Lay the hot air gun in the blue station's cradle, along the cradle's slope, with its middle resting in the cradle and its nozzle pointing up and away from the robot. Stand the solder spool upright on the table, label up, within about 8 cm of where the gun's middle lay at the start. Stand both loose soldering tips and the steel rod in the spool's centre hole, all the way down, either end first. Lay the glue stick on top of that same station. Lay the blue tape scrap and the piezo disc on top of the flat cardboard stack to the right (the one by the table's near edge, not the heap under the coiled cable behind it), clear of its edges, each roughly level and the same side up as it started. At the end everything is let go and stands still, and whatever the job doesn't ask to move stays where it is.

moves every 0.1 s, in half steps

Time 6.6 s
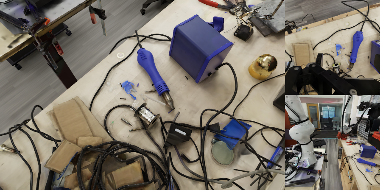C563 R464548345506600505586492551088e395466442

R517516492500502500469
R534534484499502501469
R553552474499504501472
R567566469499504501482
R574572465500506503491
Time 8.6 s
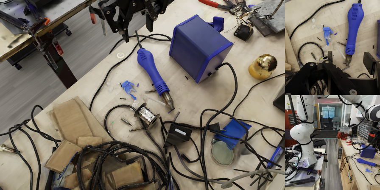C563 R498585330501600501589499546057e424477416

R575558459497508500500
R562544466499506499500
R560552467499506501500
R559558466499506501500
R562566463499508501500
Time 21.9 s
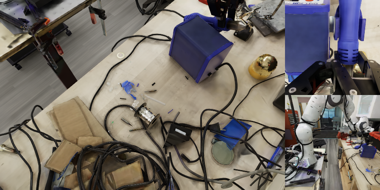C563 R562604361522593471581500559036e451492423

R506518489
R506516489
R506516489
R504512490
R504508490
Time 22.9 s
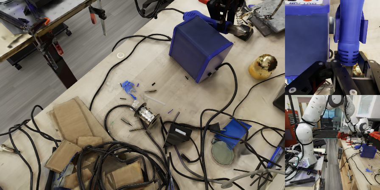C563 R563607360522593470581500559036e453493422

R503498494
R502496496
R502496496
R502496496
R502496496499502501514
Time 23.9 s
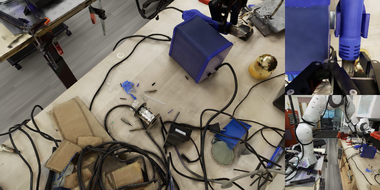C563 R563606358522592469581500558044e453494422

R494504511
R494504511
R494504511
R496504510
R494502508
R491482511
R487462515
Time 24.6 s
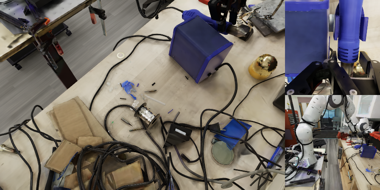C563 R563607359521593470581501559044e453494422

R471428519
R457398522
R435406504497496497500
R417430485497494497500
R403458468496494496500
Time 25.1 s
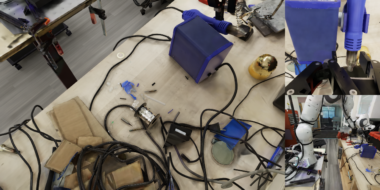C563 R556595359521593469581501559044e446486424

R424478473497494494500
R429486469496492493500
R431486466496492493500
R426484460495492491500
R443482469496494493500
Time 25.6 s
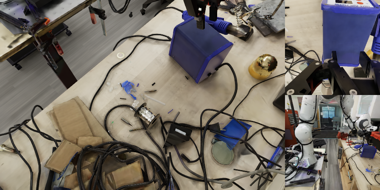C563 R542596350522592469579502561044e438482422

R440482466495492491500
R439484465496492490500
R429486457496492490500
R446486469497494491500
R446488466497494491509
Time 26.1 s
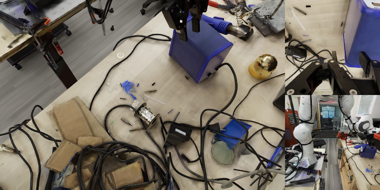C563 R531597342524591467577503564044e434480420

R448490466497494489509
R440496458497492489507
R454494469497494489500
R453498462496494490500
R453500459496494490500
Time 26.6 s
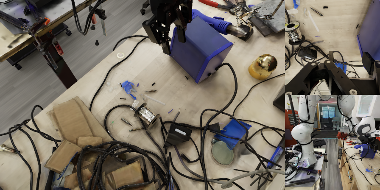C563 R520600333527591468574502567053e430479416

R449506449495494489500
R461502459496496490500
R460508452495496491500
R462514448495494491500
R458522438493494490500
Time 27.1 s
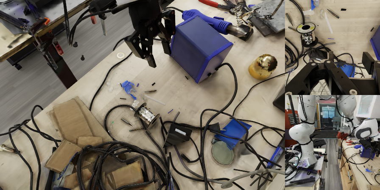C563 R511603325530590468571501570053e426480411

R469516450493496490500
R464520445493496490500
R465522443493496490500
R456524434493496490500
R467516445495498491500
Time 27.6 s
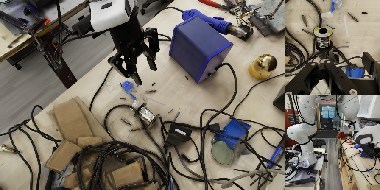C563 R502608317533589468569501572053e422482403

R476526440495498491500
R489532439493496490500
R496536435492496491500
R500532439492498491500
R511532448493500493500
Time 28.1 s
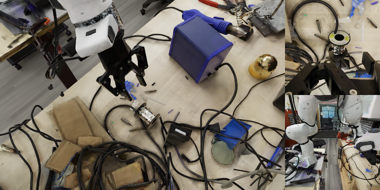C563 R496615308535588468568500574053e418488394

R522528457493500493500
R528524462494500494500
R526520464493500496500
R523516467493500496500
R521514467493500496500
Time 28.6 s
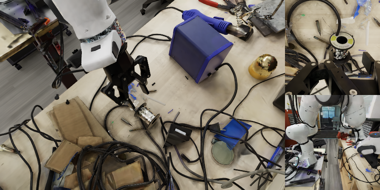C563 R498621306537588469567498574053e419493389

R516512468492500497500
R516512468492500497500
R515512469492500497500
R513506471492500497500
R512502472492500497500
